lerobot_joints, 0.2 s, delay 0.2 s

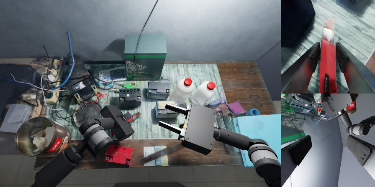R joints 144 -86 51 74 81 -40 -24, 545 -24 261, 38 92 -9, -88 39 27, 71. L joints -139 -92 145 -60 -41 65 9, 585 122 28, 29 -39 -88, -81 -59 -1, 30. Camera 403 74 773, 41 -1 -91, -1 -100 1
{"right_j1.pos": 144.1, "right_j2.pos": -86.2, "right_j3.pos": 50.6, "right_j4.pos": 74.2, "right_j5.pos": 81.2, "right_j6.pos": -39.7, "right_j7.pos": -23.7, "right_grip.pos": 83, "left_j1.pos": -139.4, "left_j2.pos": -92.0, "left_j3.pos": 144.6, "left_j4.pos": -59.9, "left_j5.pos": -41.1, "left_j6.pos": 65.1, "left_j7.pos": 8.5, "left_grip.pos": 35}

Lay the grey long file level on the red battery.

{"right_j1.pos": 143.9, "right_j2.pos": -86.2, "right_j3.pos": 50.6, "right_j4.pos": 74.1, "right_j5.pos": 81.3, "right_j6.pos": -39.7, "right_j7.pos": -23.7, "right_grip.pos": 83, "left_j1.pos": -139.2, "left_j2.pos": -92.0, "left_j3.pos": 144.6, "left_j4.pos": -59.9, "left_j5.pos": -40.7, "left_j6.pos": 65.0, "left_j7.pos": 8.0, "left_grip.pos": 64}
